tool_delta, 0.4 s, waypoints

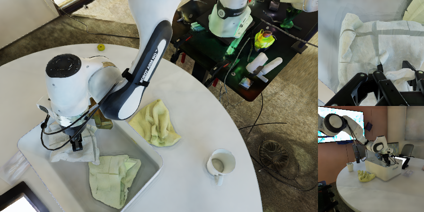R -278 667 197, -22 95 -20, 36 -11 -93, 37. Camera 773, 0 89 45, 100 0 0

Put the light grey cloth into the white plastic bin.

R500497508498501499463
